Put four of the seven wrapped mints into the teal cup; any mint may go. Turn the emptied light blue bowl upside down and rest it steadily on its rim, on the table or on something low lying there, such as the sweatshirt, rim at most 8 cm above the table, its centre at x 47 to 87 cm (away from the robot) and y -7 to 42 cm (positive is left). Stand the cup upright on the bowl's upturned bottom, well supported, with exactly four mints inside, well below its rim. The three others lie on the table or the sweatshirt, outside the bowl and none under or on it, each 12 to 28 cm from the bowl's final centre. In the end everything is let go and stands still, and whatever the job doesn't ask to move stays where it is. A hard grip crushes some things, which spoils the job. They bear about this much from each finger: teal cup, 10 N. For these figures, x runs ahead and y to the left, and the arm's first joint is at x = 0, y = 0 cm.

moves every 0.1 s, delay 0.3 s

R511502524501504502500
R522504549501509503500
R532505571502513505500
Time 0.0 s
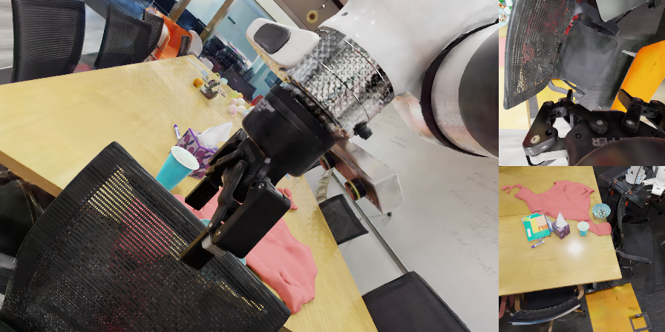C516 R516544312497600493517494402088e627430306

R539503581502514506500
R543501581502514506500
R543500578502514507500
R543500575502514507500
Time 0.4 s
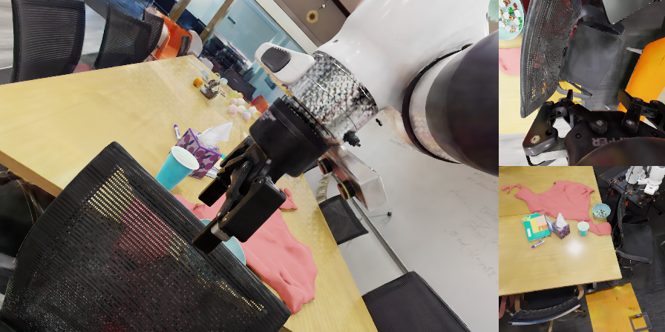C516 R522548329494600495506496400088e630429307

R542501574502514507500
R540506572503513507500
R537512570503513506500
R534521565502512506500
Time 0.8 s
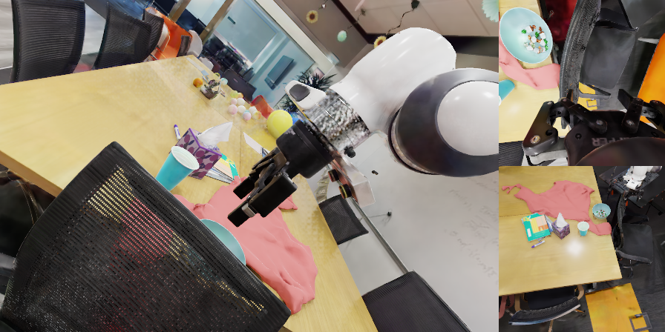C516 R535549354489599499490498400088e635428308

R531529562502511506500
R526541557501510505500
R523549553501509505500
R519557547501508504500
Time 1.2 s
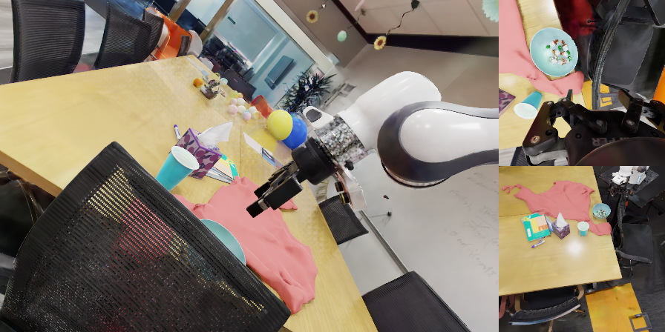C516 R547554375483599504476500403088e636428312

R516561544501508504500
R514563540501507503500
R512564539501507503500
R505546530501504502500
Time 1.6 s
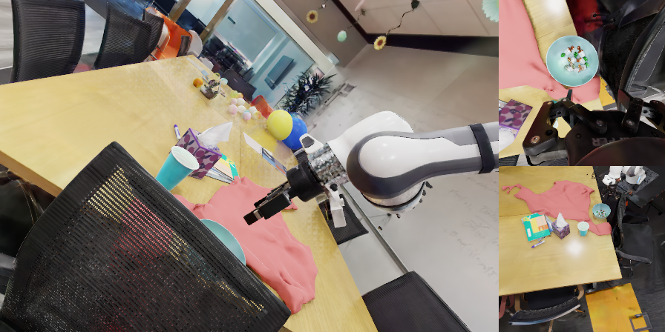C516 R555568389480598508466500406088e630431322

R498527521
R492511512
R490500508
R492497506
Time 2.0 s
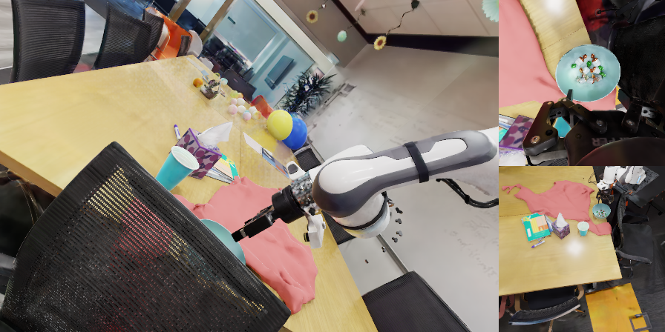C516 R560584396480598509460501408088e623437332

R494497505
R497499504
R499500503
R500501502
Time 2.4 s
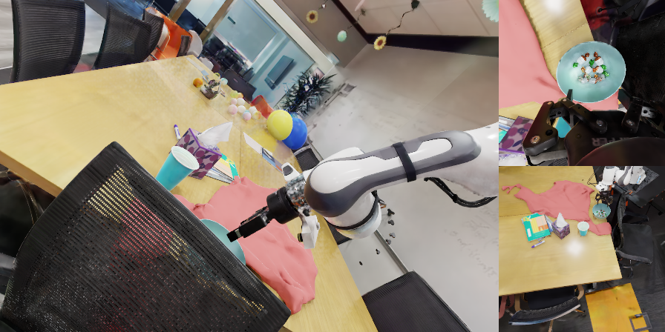C516 R558584398479597510460500408088e622438335

hold
hold
hold
hold
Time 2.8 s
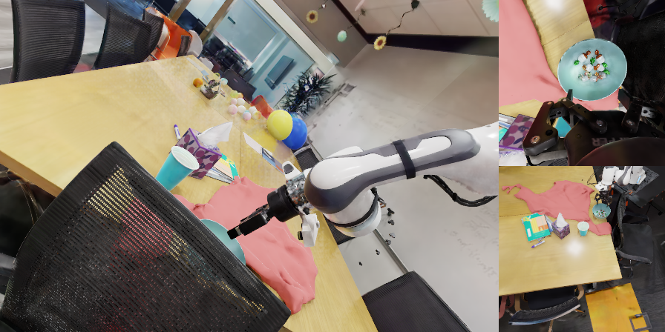C516 R558584399478597510461500408088e622438335

hold
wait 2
R505508500500495494486
R510517500500490488486
R515524500499485482476
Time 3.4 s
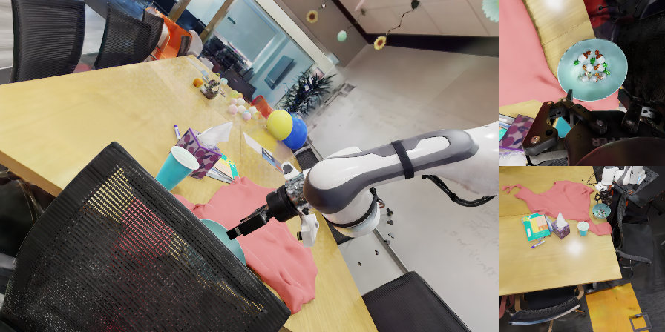C516 R558584399478597510461500408088e621439335

R517528501499485479486
R518529502499485478474
R518529503500485477483
R515536504500490483487
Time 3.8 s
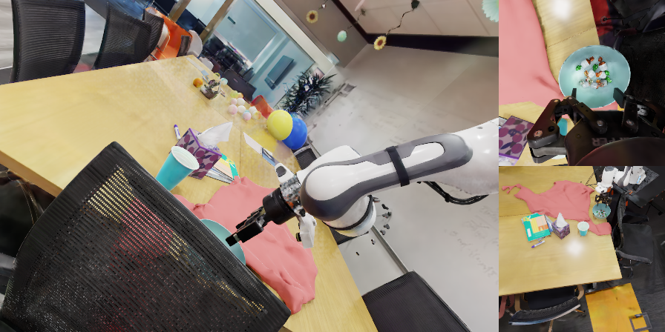C516 R561590398489599507474504404065e617441336

R511544506500495488493
R509545506500499493500
R508542508501500495500
R505533508502500497500
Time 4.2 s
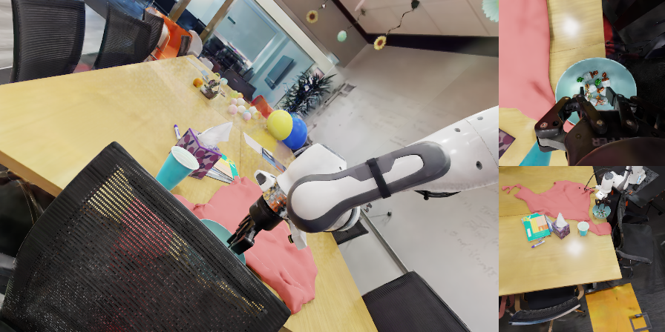C516 R565599398503600505488506401047e610446338

R504525508502501497500
R502514507
R502506506
R502500506
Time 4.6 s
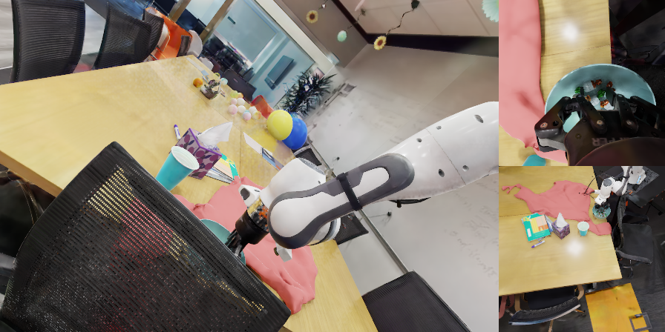C516 R566611398506600505489506401047e604453343

R502499505
R503499504
R503499503
R504500503501501499460
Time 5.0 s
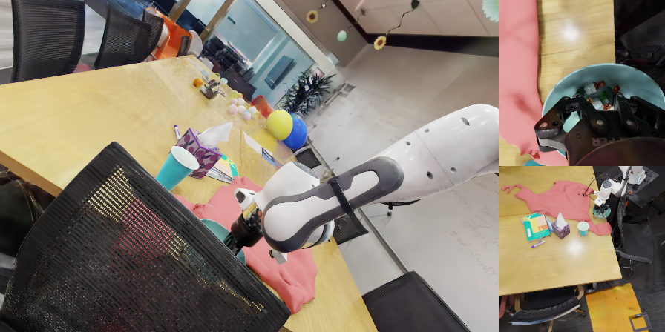C516 R566613399507600505489506401048e603455344

R503501502501501499460
R502502501501500499460
R503503500500500499466
R503502499500500499475
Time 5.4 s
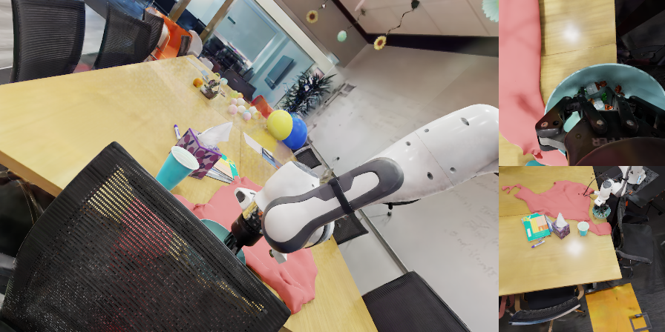C516 R566612399507600506488507401034e603455344

R503502499500500499475
R503502499500500499475
R503502499
R503502499
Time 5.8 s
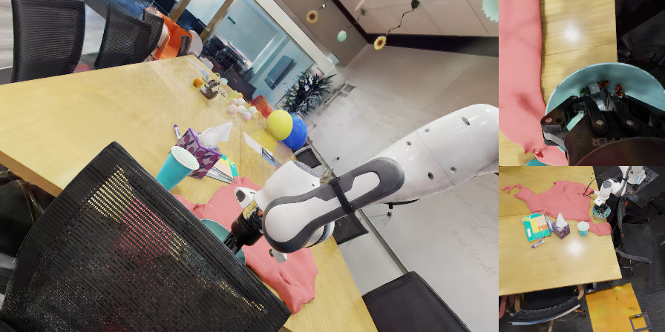C516 R566612400507600506488507401026e603455344

R503502499
R503502499
R502502498
R502502498
R502502498
R502502498
R502502498
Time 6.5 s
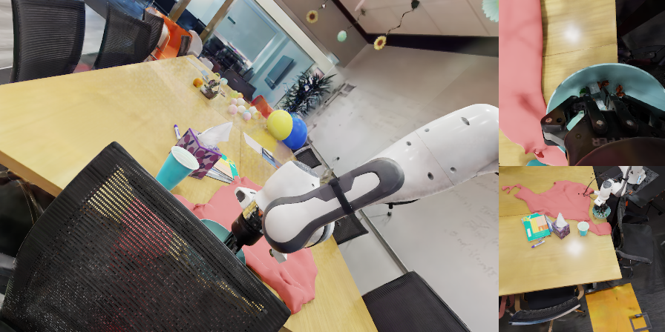C516 R566612400508599507488507401026e603454343

R502482498
R501462497
R493438501
R483416504499499502490
R462414520499497505490
R446421535498494508490
R435436548497492509490
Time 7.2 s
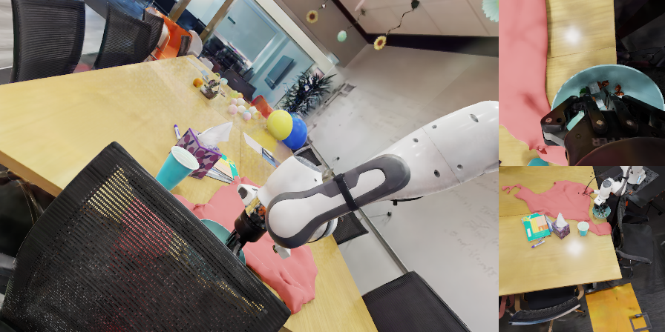C516 R566605401510599506488507401026e605451341

R427451555495491510490
R422467558495491510490
R417479560494491510490
R413490560494491509490
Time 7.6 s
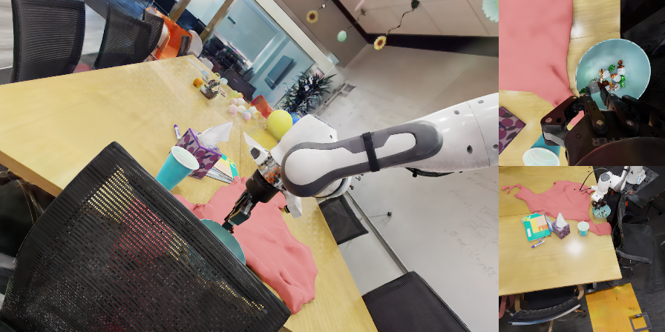C516 R552585413504600507492507401026e609448340

R410497561494492509490
R410499561495492509490
R429498547496494509490
R429492547497494510490
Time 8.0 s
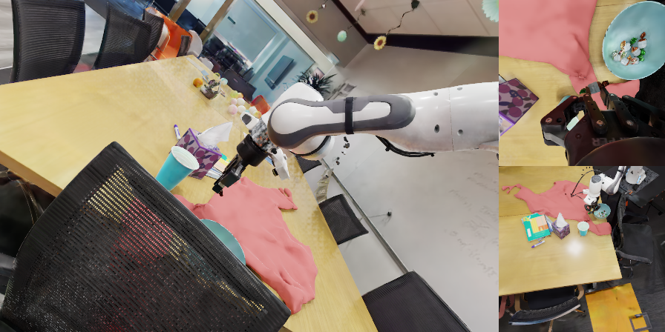C516 R533580430499600504499504400026e604459349

R441484538497495510490
R455483526497495509490
R469486516497496508490
R478486509497497507490
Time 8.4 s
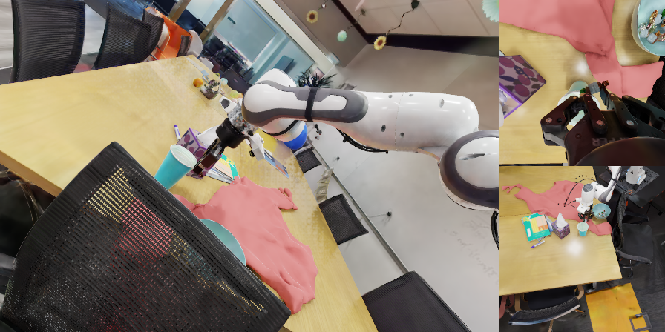C516 R518584442497600502502502400026e597476357

R482486505497497507490
R484485502497497506490
R485484501497497506490
R489483501497498505490
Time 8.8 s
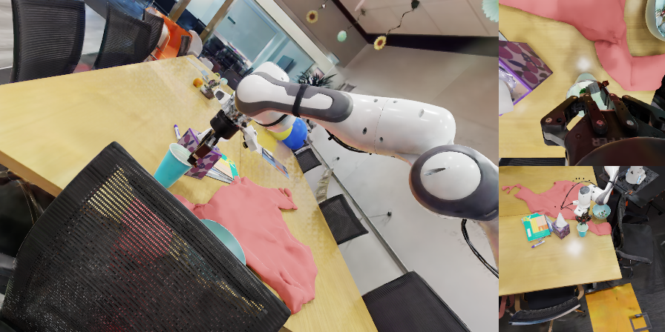C516 R514584446495600503503503400026e596484360

R493488501498498504490
R497494501
hold
R500502498
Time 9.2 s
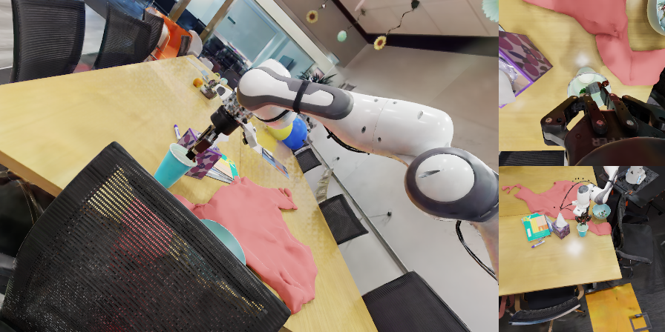C516 R510580446490600500505500400026e596486360

R500503498
R500502498
R501500500
hold
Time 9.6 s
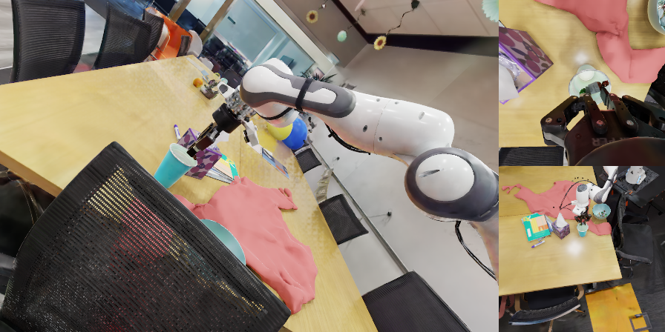C516 R510580446489599499506500400026e596486361

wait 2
R495499504501501502490
R489499507500501505490
R489513507500501505490
R491528507501500505490
R493537506501500503490
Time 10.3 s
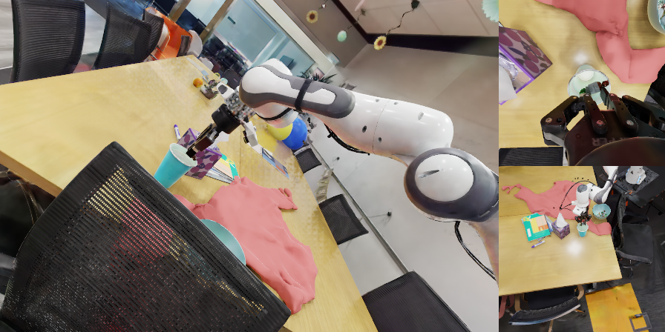C516 R510580446489599499505499400026e596487361

R495540505
R495531505
R494520506501500503490
R494509506501500503490
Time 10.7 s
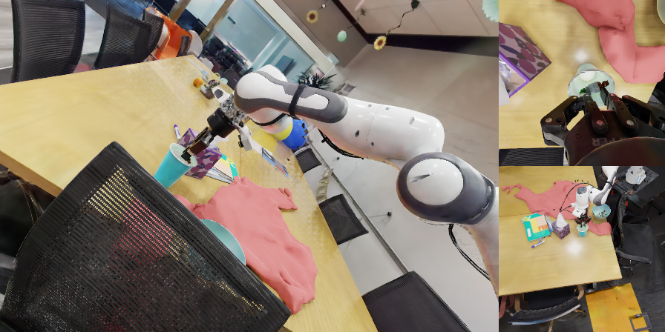C516 R509588446487599499505499400026e596490362

R494503506501500503490
R495501505501500503514
R495502505501500503511
R496501504500500502511
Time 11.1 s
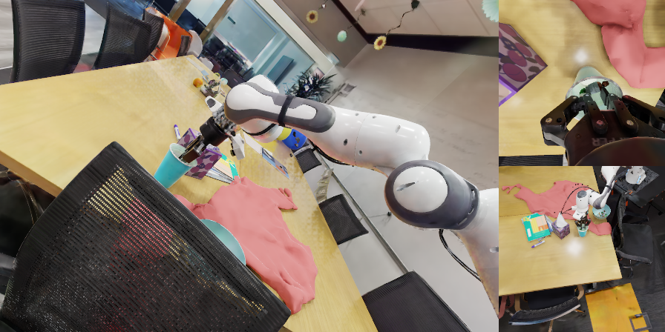C516 R508593447487599499505500400026e595494362

R496500504
R497477503
R497455502
R510448490500500502500
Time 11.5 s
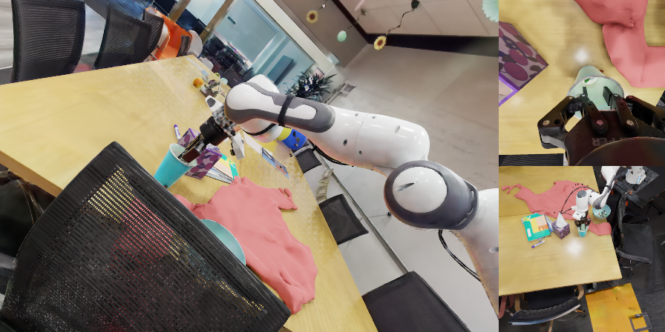C516 R508593447486599499505500400037e595494362

R515456486
R531461470
R548476455498500502500
R544486457
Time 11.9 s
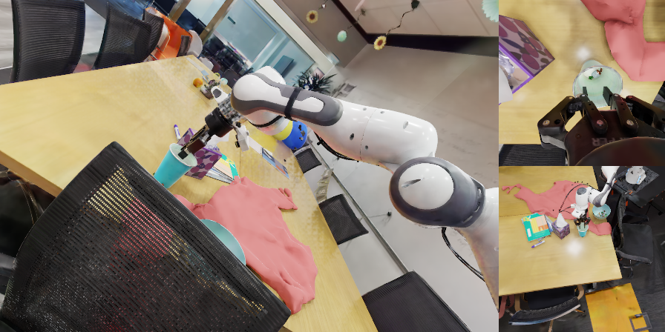C516 R507582449484599501505502400037e596488361

R558493444
R566498436498500502500
R573501428498500503500
R578504424499499503500
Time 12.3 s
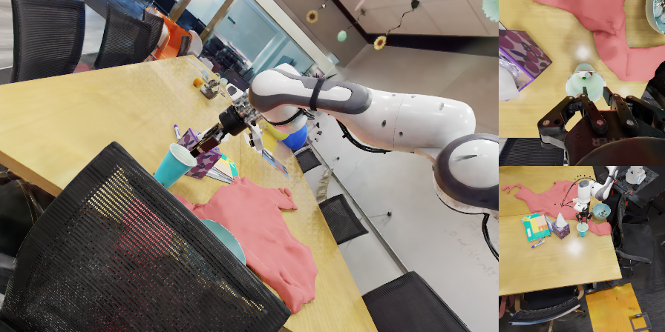C516 R514577442482598501505501400037e602471358

R581506423500499503500
R580508423500499503500
R579509425501500503500
R577510427501500503500
